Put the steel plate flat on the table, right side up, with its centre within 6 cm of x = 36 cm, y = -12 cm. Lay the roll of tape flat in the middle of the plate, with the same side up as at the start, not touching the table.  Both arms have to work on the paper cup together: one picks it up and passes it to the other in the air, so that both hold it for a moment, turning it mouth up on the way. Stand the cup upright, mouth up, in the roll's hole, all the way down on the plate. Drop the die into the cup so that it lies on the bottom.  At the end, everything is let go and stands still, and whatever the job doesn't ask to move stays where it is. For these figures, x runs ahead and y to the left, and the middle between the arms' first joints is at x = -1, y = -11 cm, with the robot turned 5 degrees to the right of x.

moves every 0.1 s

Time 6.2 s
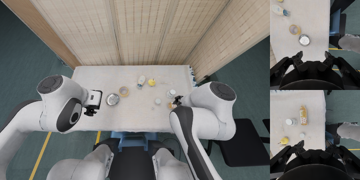C567 R563644277498600498492498400085e556559160 L437641285500600503496503400085e431559165

L500508506500500500460
L501516513500499500460
L502525521500499500460
L502527524499499500464
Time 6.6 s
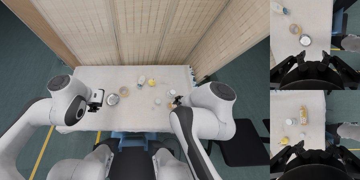C567 R563644277498600498492498400085e556559160 L438649290500600503497503400060e431557172

L502526523499499500473
L502525523500499500482
L502526523500499500491
L502526523
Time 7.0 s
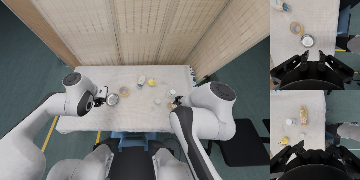C567 R563644277498600498492498400085e556559160 L438659299500600502498502400038e432553186

L502526524
L502526524500498500500
L502526523
L502526523
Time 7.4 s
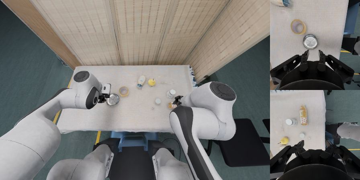C567 R563644277498600498492498400085e556559160 L439670308500600502500502400038e433551202

L502526524
L502526523500499500500
L502526524499498500500
L502526523
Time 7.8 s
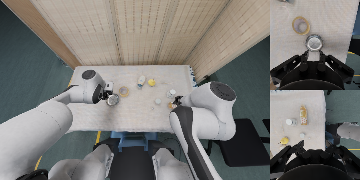C567 R563644277498600498492498400085e556559160 L440680315500600501501501400038e434553216

L501526524
L501527523500499500500
L501527523
L502527523500499500500
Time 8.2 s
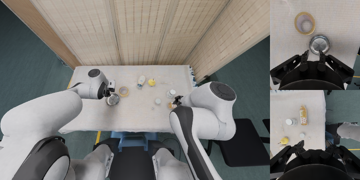C567 R563644277498600498492498400085e556559160 L440692325500600500502500400038e435558232

L501516514
L501515509
L500515507500499500500
L501521509
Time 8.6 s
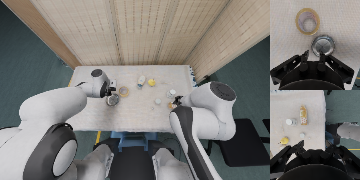C567 R563644277498600498492498400085e556559160 L440699329500600500503500400038e435561239

L501515508
L500509504
L500507501
L500511501
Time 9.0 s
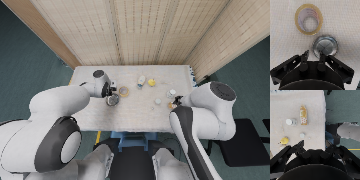C567 R563644277498600498492498400085e556559160 L441704330500600500504500400038e435564243

L500511502
L500508502
L500507502500499500500
L500508502
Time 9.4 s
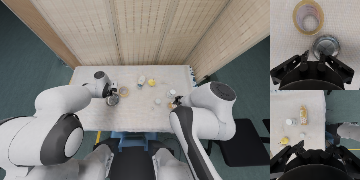C567 R563644277498600498492498400085e556559160 L441706331500600500504500400038e435565245

L500508502
L500505502
L500501501
hold
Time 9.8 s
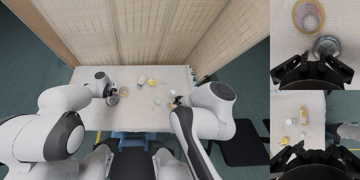C567 R563644277498600498492498400085e556559160 L441708331500600500504500400038e435566247

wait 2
L500506500
L500510500
L500513500
L501510501
L501507501
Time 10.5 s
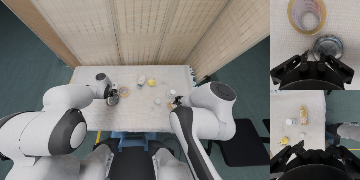C567 R563644277498600498492498400085e556559160 L441712331500600500504500400038e436568249

L501507501
L500508500
L500506501
L500503501500500500462
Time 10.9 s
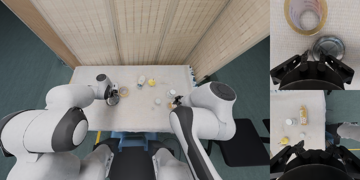C567 R563644277498600498492498400085e556559160 L441715331500600500504500400037e436569251

L500502501500500500462
L500502501500500500464
L500501501500500500473
L500500501500500500482
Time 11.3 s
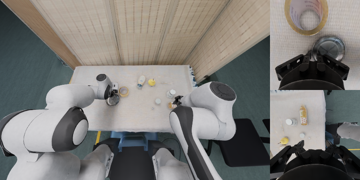C567 R563644277498600498492498400085e556559160 L441715331500600500504500400017e436569251

L500501500500500500483
L500501500500500500484
L500492500500500500484
L500484499
L502467495
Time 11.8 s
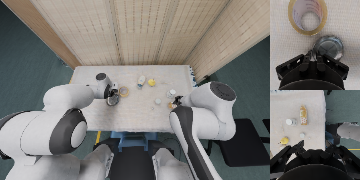C567 R563644277498600498492498400085e556559160 L441713331500600500504500400015e436568250

L503457491500500500485
L505457483500500500487
L506462479500500500490
L506465477499500500492
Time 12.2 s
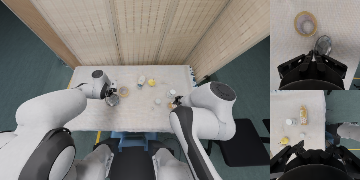C567 R563644277498600498492498400085e556559160 L443695325500600500504500400007e435559234

L505462478500500500493
L512468480500500500494
L520478480500500500495
L529492481499500500495
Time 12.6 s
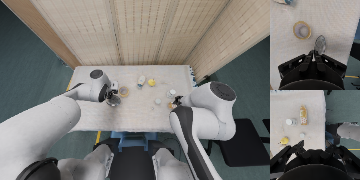C567 R563644277498600498492498400085e556559160 L447684318500600500504500400005e436554222

L530496483500499500495
L528498482
L528498482
L529498482
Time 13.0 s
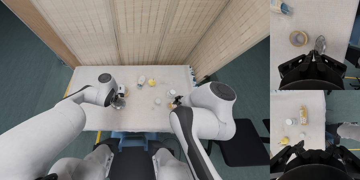C567 R563644277498600498492498400085e556559160 L461683310500600500505500400005e438553217

L530499483
L530499482
L529499483
L528498482
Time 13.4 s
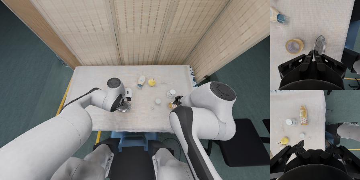C567 R563644277498600498492498400085e556559160 L474683303500600500505500400005e439553214

L528498483
L529498482
L529499483
L529501483
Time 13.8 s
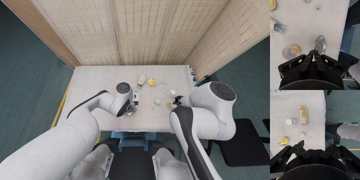C567 R563644277498600498492498400085e556559160 L486683296500600500505500400005e441553212

L528502483
L518512489
L510521496
L500526509
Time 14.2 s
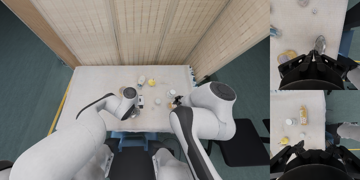C567 R563644277498600498492498400085e556559160 L493689293500600500505500400005e443554216

L499522516
L498519518
L499521518
L499523516
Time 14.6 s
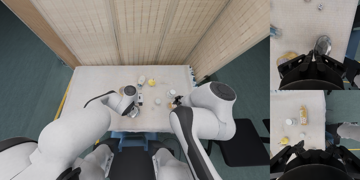C567 R563644277498600498492498400085e556559160 L492697300500600500505500400007e446557227

L499524514
L499524510
L499521507
L500517504
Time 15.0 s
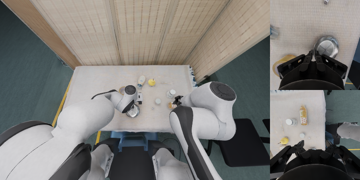C567 R563644277498600498492498400085e556559160 L492706304500600500505500400008e448561236

L500509502
L500508500
L500508500
L500510500
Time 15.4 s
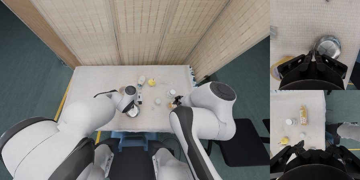C567 R563644277498600498492498400085e556559160 L492709304500600500505500400009e449563238

L500510500
L500509500
L500509500
L499507500
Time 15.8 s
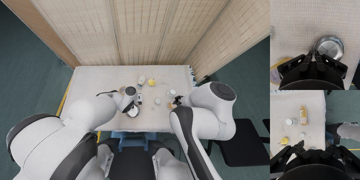C567 R563644277498600498492498400085e556559160 L492712305500600500505500400009e450564241

L500504500500500500525
L500501500500500500525
L500501500500500500525
L500500501500500500516
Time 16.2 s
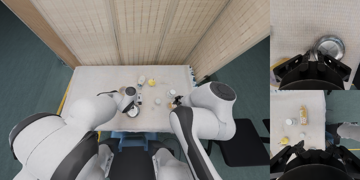C567 R563644277498600498492498400085e556559160 L492713304500600499505499400026e450565242

L500499501500500500508
hold
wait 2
R504506507500500500493 L499496500
R507511514500499500493 L500491500
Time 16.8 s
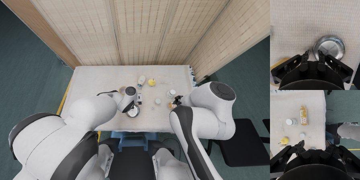C567 R563645277498600498492498400083e556559160 L492713305500600500505500400034e450565242

R512518523500498500495 L500486500
R513519526 L500484498
R514518526500499499500 L499481498
R513518525500498499500 L499478498
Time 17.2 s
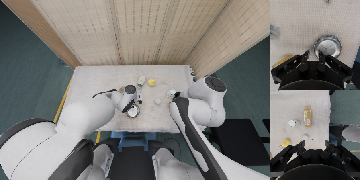C567 R568653288498600498494498400078e557554175 L492705305500600500505500400034e448562236

R513518525 L497476501
R514519526500498500500 L495478503
R514519526 L491485507500501500506
R513519526501499499500 L490489509500501500506
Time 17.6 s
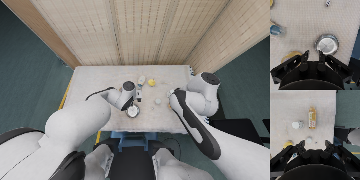C567 R573661298498600499496498400078e559552189 L489698307500600500504500400037e446559231

R513519525501498499500 L489494510500500500505
R513518525 L488496511
R514518525 L488499511
R513519526500498500500 L489501511
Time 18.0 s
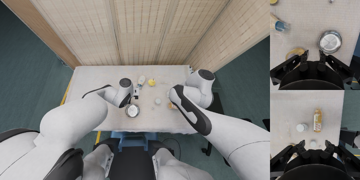C567 R578668307499600499498499400078e560552201 L485696312500600500505500400040e444559232

R512520525 L489502512
R512519526 L489502512
R513518526500498500500 L488502512
R512518526 L488502512
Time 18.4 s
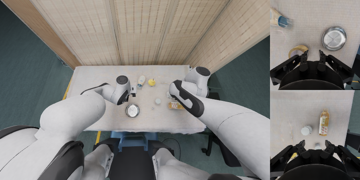C567 R583676317499600499500499400078e562554215 L480697316500600500505500400040e443560234

R512519525500498500500 L488502512
R512519526 L488502512
R508512516 L494501507
R506511513 L495501506
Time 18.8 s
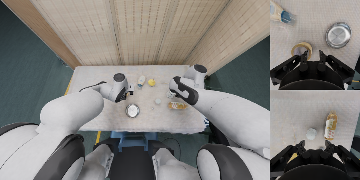C567 R587683326500600499502499400078e564559228 L475698321500600500505500400040e442561237

R505511511501499500500 L495501506
R507515515 L492501508
R505512510 L495502505
R502508505 L498501503
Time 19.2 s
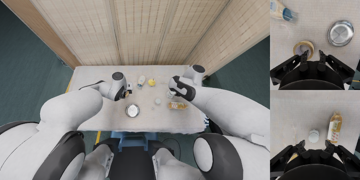C567 R589688330500600500503500400078e564561233 L473698323500600500505500400040e442561238

R500506503500499500500 L498500503
R501510503 L496500504
R501510504 L496501504
R501508504 L498501503
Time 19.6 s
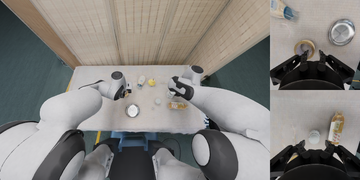C567 R590691330500600499504499400078e565562235 L471698325500600500505500400040e442562239

R501507503 L498501503
R501508503500499500500 L497501503
R501507503 L497501502
R501504503
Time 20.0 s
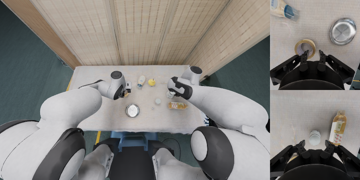C567 R590693331500600499504499400078e565564237 L470698326500600500505500400040e441562239

R500501502
hold
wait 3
R500507500 L500509500
R500513500 L500516499
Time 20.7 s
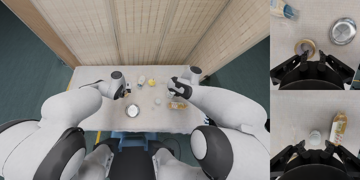C567 R590695331500600499504499400078e565564238 L471700325500600499505499400040e442563240

R500515500 L500519500
R499511500 L499514501
R499506500 L499508501
R500506499 L500507501
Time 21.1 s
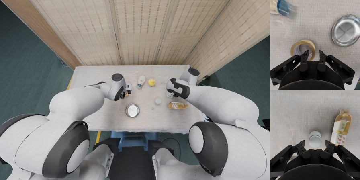C567 R590699331500600499504499400078e565566240 L470705325500600499504499400040e442565244

R500507499 L500508501
R500507500 L499508501
R499505500 L499507501
R500504500 L499506501
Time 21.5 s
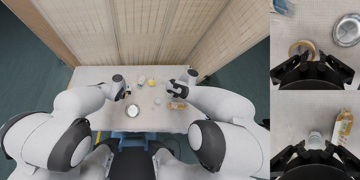C567 R590701331500600499504499400078e566567242 L470709325500600499504499400040e442566246

R500503500501500500460 L500503501500500500460
R500502500501500500460 L500501501500500500460
R499501500500500500460 L499500501501500500462
R500500500500500501460 L499500500500500500471
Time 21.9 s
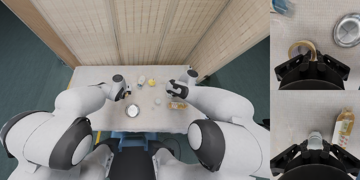C567 R590702331500600500504500400055e566567242 L471709325500600500504500400017e443567247

R500500500500500500460 L499500499500500500480
R500501499500500500460 L500500499500500500487
R499501499500500500460 L500500499500500500487
R500500500500500500460 L500500499500500500487
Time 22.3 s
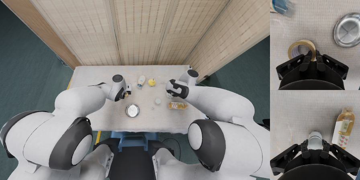C567 R590702331500600500504500400053e566567241 L470709325500600500504500400013e442566246

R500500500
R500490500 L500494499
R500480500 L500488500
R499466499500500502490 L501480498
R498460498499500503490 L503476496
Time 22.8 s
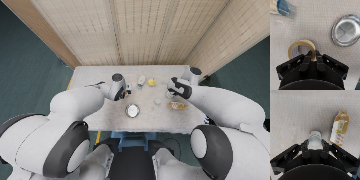C567 R589693331499600500504500400046e566564237 L471704325500600500504500400013e442564243

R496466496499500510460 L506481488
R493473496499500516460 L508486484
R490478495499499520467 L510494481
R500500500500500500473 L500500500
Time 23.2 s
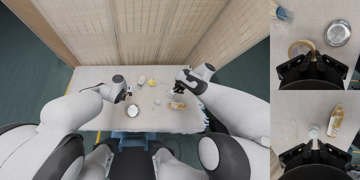C567 R588683330481598499504499400014e567561232 L473700319500600499504499400013e442561237

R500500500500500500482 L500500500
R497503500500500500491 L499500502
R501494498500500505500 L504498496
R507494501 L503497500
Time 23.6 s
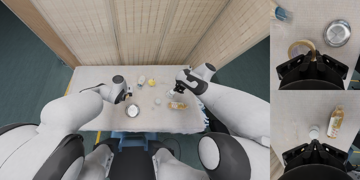C567 R588684330481598499504500400001e568561232 L473700318500600499504499400013e442561237

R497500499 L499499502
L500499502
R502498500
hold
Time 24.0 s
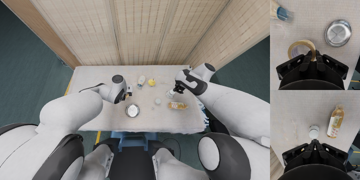C567 R587684330481598499504500400001e567561232 L473699319500600500505500400013e442561237

hold
hold
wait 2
R501502500500500499540 L504498492
R502504501500500498540 L508496484
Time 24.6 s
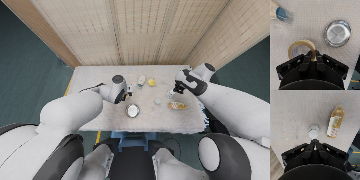C567 R587684329482598499504499400008e567561232 L474699317500600499504499400013e442560236

R502505502500500497540 L513496473
R502506503500500497540 L515497470
R503507503500500496540 L515500470
R504508503501500495540 L515501471
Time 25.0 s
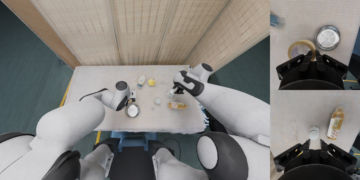C567 R588686330486599499505499400042e567562233 L480699306500600499504499400013e443557229

R504508503501500495540 L514500471
R504508503501501495531 L514499470
R505508503500501495523 L514499470
R505508503500500495514 L514500470
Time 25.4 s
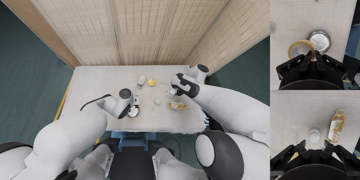C567 R590689331493600499505500400075e566562234 L486699293500600499504499400013e444555223

R502506502500500497506 L508500482
R502504502501500498500 L507500485
R503504501501500498500 L507499486
R503504502501500497500 L510500480
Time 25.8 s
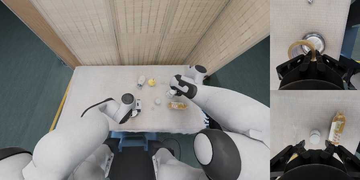C567 R590690331496600500505500400078e566563235 L490699286500600499504499400013e445555220

R501504502 L506499487
R501503502 L503499493
R502503501 L503500494
R502502501500501499500 L505500490
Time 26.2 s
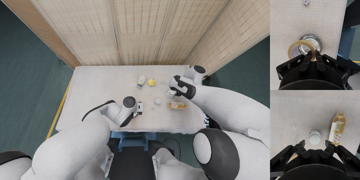C567 R591691331498600500505500400078e566563236 L492699283500600499504499400013e445554218

R501502502 L504499491
R501502502 L502499493
R502503502500500499500 L502499494
R502503502 L503500493
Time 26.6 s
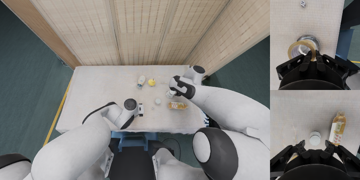C567 R591691331499600500505500400078e566563236 L493699279500600499504499400013e445554216

R500501501 L503499494
L502499496
hold
hold
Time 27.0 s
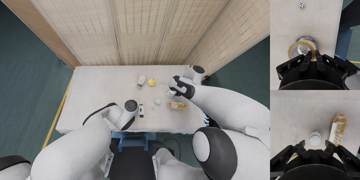C567 R591692332499600500505500400078e566563236 L494699278500600499504499400013e445554215

hold
hold
hold
hold
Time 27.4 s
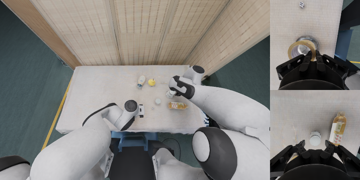C567 R591692332499600500505500400078e566563236 L494699278500600500504500400013e445554215

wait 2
R498508500 L498507500
R496515500 L498513500
R495519500 L497516500
R496515501 L499513501
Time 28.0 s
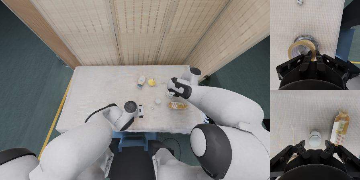C567 R590697331499600500505500400078e566565239 L493704278500600500505500400013e446555219

R498509501 L499508502
R499508500 L500507501
R499510500 L500508501
R499510501 L500508502
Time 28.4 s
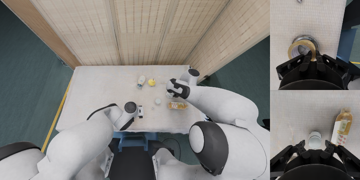C567 R590700331500600500505500400078e566566241 L493706278500600500505500400013e447556222

R499508501 L499507502
R499506501 L500505502
R499504501501500500460 L500504501500500500523
R499503501501500500460 L501503501500500500523
